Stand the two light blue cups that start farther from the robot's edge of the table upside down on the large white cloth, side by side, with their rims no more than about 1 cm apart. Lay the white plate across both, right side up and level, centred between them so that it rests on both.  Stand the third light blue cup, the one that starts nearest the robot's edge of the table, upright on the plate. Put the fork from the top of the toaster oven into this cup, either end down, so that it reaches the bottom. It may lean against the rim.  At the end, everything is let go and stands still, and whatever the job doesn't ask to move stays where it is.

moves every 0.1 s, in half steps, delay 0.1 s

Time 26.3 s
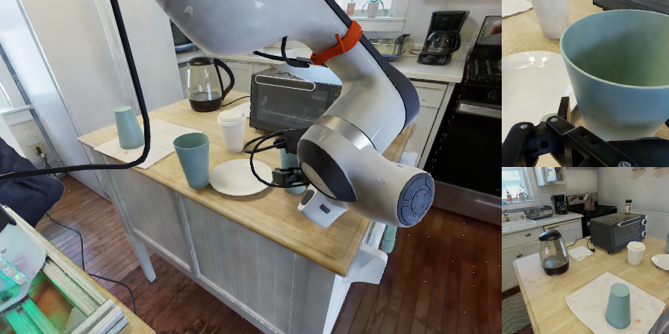C532 R527588388469541586594502534080e458481332

R507498498503502499460
R503498499500502500460
R502500501500500500460
R502490501494500498460
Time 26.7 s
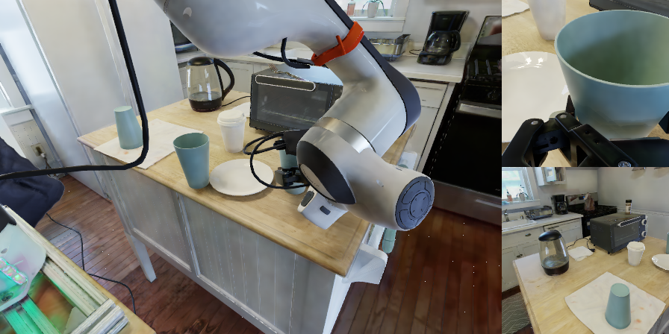C532 R528587388470540586595500532073e458481332

R503480499491498497490
R504468499476496489490
R504462499461494484490
R506464502442492479490
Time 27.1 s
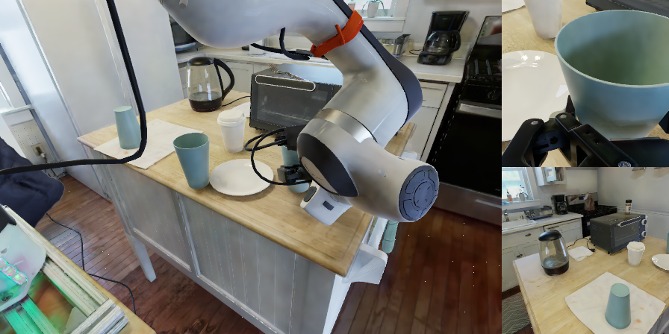C532 R530585387472545585595498532073e456478333

R509462505428492474490
R513468507421492472490
R517474506417492470490
R521486501417492470490
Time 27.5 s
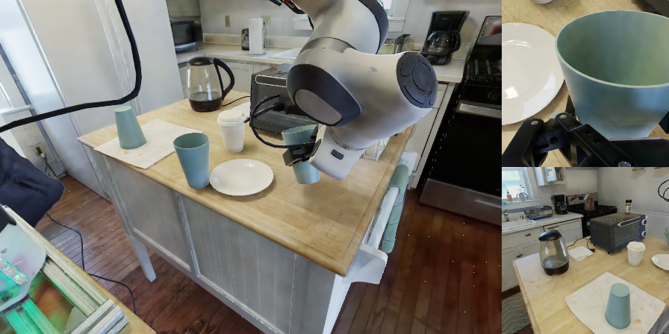C532 R534581388478574563593496537073e447468341

R527496497418494469490
R530508494420494467490
R532516492418494467490
R528526493420494467490
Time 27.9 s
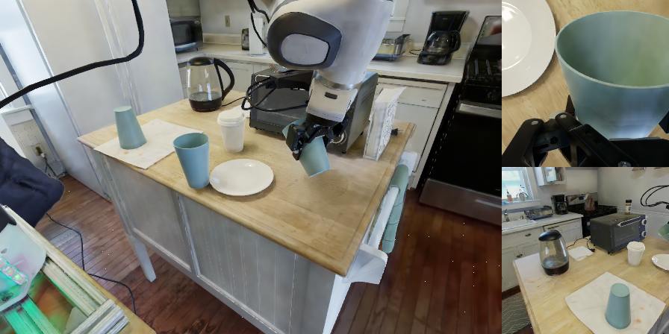C532 R538579389491596527590497543073e438463352

R530534494421494465490
R530546494430494469490
R530556494440494472490
R529560491456496480490
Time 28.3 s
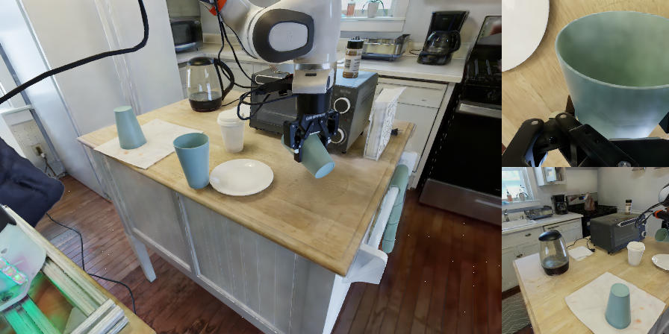C532 R539583389505600491588500547073e432465364

R529558489469498485490
R529552489481500489490
R530544494486500493490
R529534497489500494490
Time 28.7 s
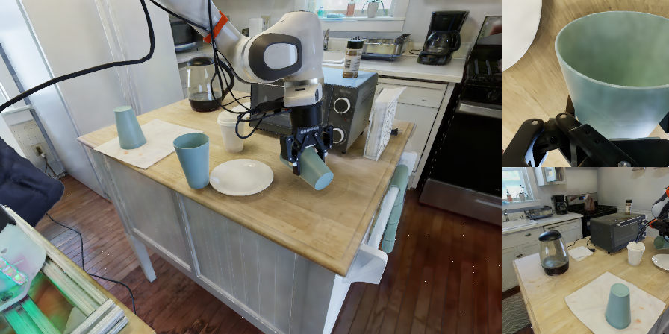C532 R539592387510597479588501548073e432471371

R527528503491498495490
R525518507491498495490
R524510509493498495490
R523506508493500495515
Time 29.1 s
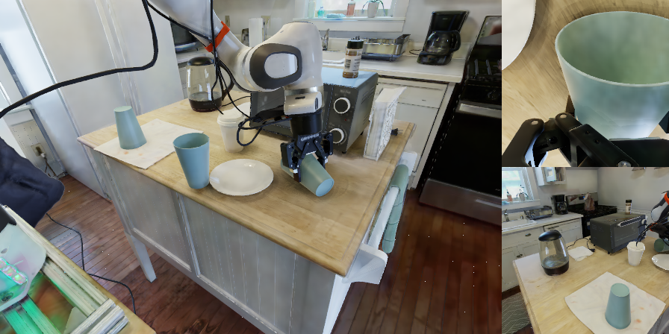C532 R540596386511597477588501548073e433473373

R523506508493500495514
R521502507504500501515
R521500507513498507509
R517500506534498518500
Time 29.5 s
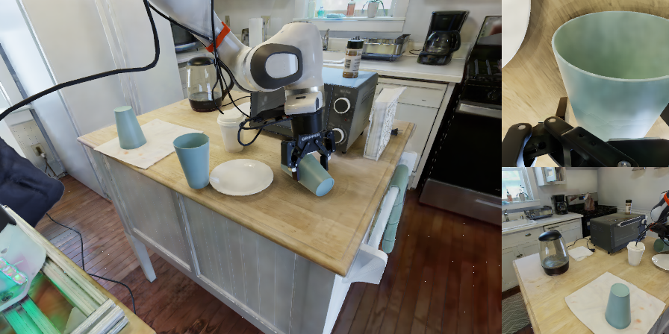C532 R541596387511597478588501548087e434474372

R510498508555498530500
R506490508576498542500
R501478509590496551500
R502470513596496551500
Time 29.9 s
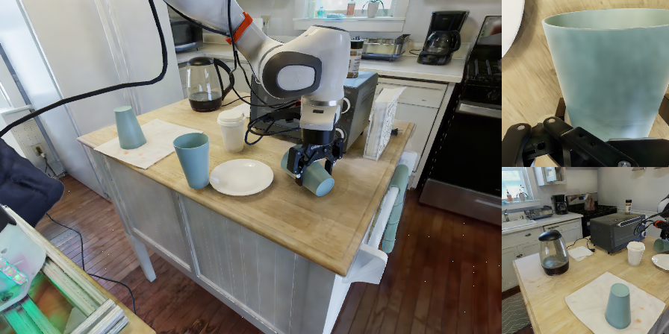C532 R542598386497600503589501546088e442474362

R503468520597494550500
R506476525589494542500
R508490531578494538500
R510506531551494524500
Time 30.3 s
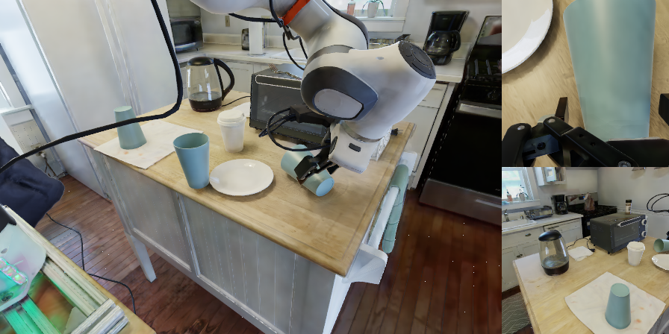C532 R541593385474584548589502546088e454478343

R510512531529494513500
R508508532515494505500
R503500533508494503500
R501494526506494502500
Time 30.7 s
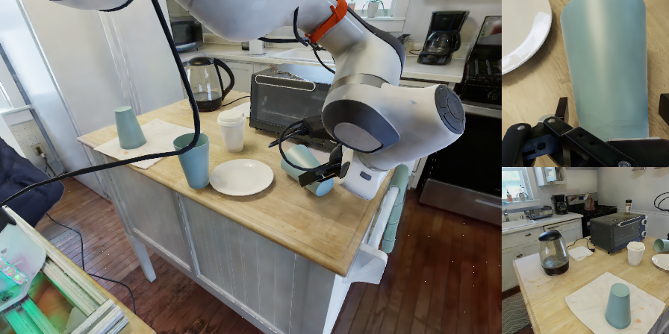C532 R542595386468573560589500547088e460485337

R501494515505496504500
R501500509
R501504504
R502506501
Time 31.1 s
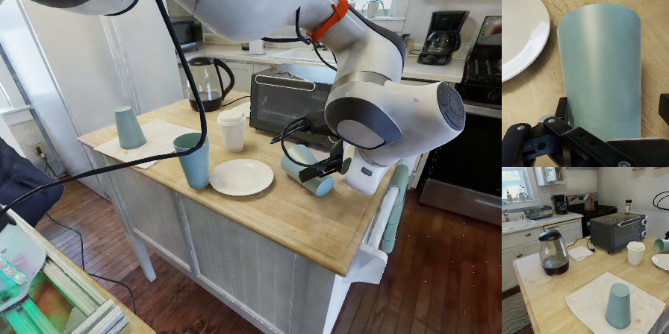C532 R542594389466572561587500549088e460487337

hold
hold
R501496496
R499496497
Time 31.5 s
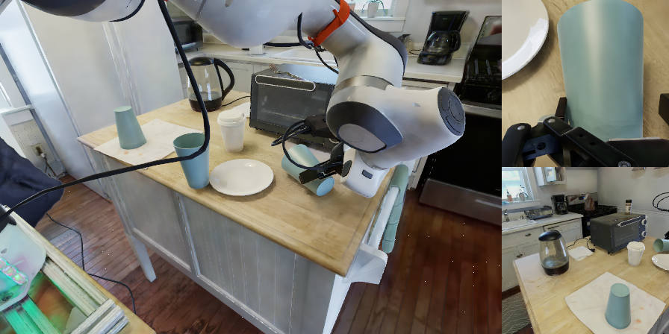C532 R542595389466571561587500549088e461488337

R498496499
hold
hold
hold
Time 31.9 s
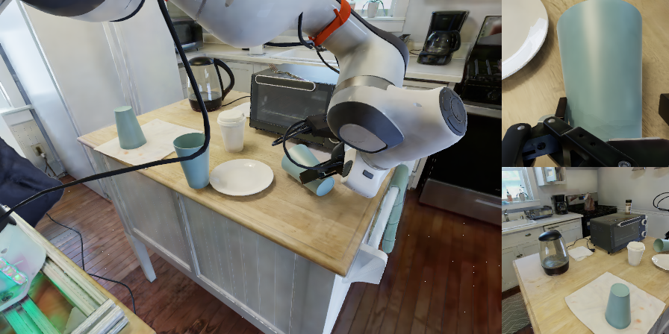C532 R542594388466571561588500548088e461488337

hold
hold
hold
hold
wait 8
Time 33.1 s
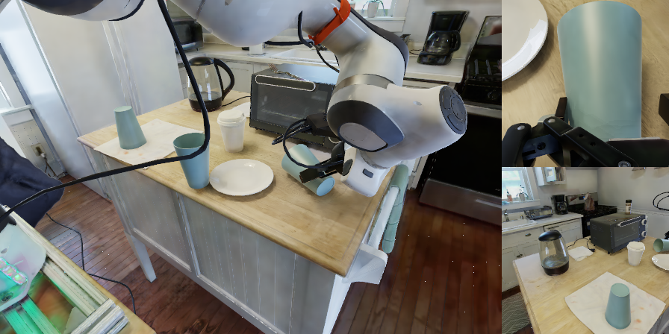C532 R542594389466571561588501548088e461488337

hold
hold
hold
hold
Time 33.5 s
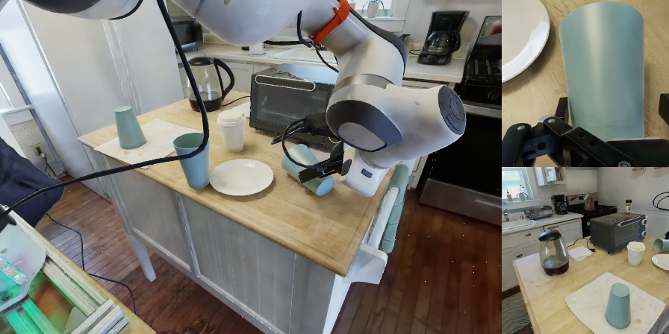C532 R542594389465571561588501548088e461488337

R503502499499500497460
R503502499499500497460
R503502499499500497460
R503502499499500497460
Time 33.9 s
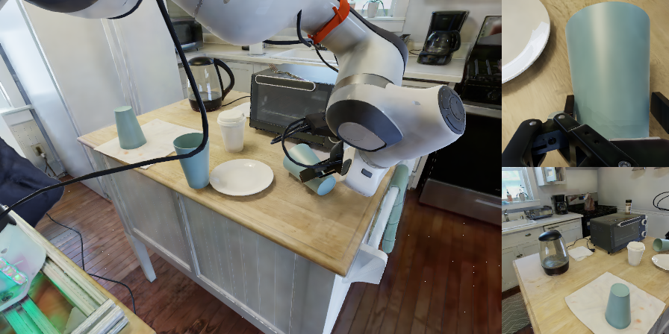C532 R542594389465571561588501548073e460487337

R503502499499500497460
R503502499499500497460
R503484503501494496460
R502466507505490493490
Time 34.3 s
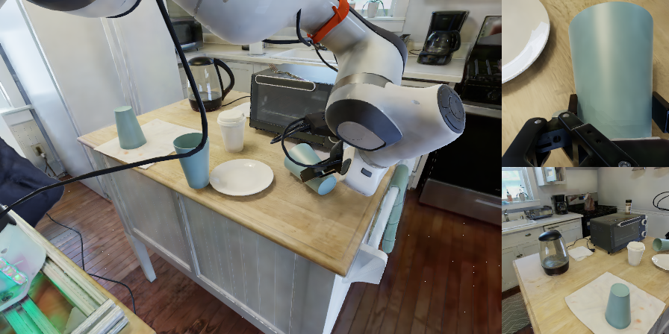C532 R542594389466571561588501548070e460487337

R496434522510478484490
R490406533516466478490
R476382551523452470490
R463368563530440464490
